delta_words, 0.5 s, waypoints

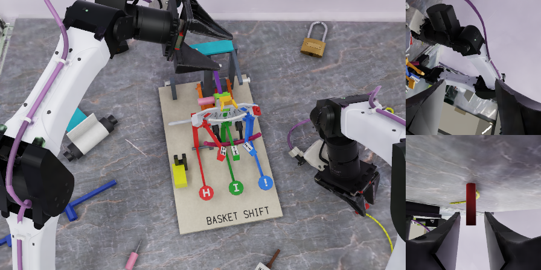R 329 826 223, 30 89 -35, 71 5 71, 29. L 21 565 429, 94 34 5, 31 -91 29, 60. Camera 868, -1 91 42, 100 1 0

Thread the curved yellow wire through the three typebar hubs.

R up 33 near 2 tipaway 0 close 29 L right 0 open 1
